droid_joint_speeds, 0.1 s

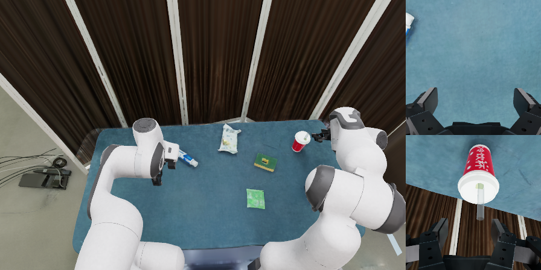R joints -15 11 -12 -123 64 144 31, 601 -478 224, 60 26 -76, -45 89 -4, 50. L joints -1 -40 1 -154 0 112 45, 325 247 297, -2 -1 -100, -100 1 2, 85. Camera -95 50 1224, 55 3 -83, 4 -100 -1

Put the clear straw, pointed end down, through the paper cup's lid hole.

[0.00, 0.00, 0.00, 0.00, 0.00, 0.00, 0.04, 0.41, 0.00, 0.00, 0.00, 0.00, 0.00, 0.00, 0.00, 0.00]
